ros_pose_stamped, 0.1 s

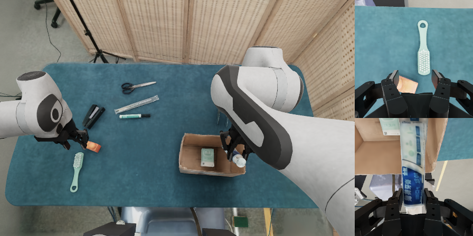R 356 -216 243, -63 0 -78, -3 -100 2, 33. L 384 382 105, -38 -1 -92, -8 100 2, 56. Camera 229 -33 852, 37 2 -93, 6 -100 0
right_pose: {position: {x: 0.3558, y: -0.2159, z: 0.2431}, orientation: {x: 0.942, y: -0.019, z: -0.335, w: 0.005}}
right_gripper: {position: 0.0333}
left_pose: {position: {x: 0.3837, y: 0.3822, z: 0.1053}, orientation: {x: 0.041, y: -0.980, z: -0.001, w: 0.195}}
left_gripper: {position: 0.0556}

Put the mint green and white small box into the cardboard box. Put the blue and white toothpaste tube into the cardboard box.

right_pose: {position: {x: 0.3612, y: -0.2125, z: 0.1966}, orientation: {x: 0.945, y: -0.009, z: -0.326, w: -0.001}}
right_gripper: {position: 0.0003}
left_pose: {position: {x: 0.3825, y: 0.3978, z: 0.1001}, orientation: {x: 0.030, y: -0.977, z: 0.007, w: 0.213}}
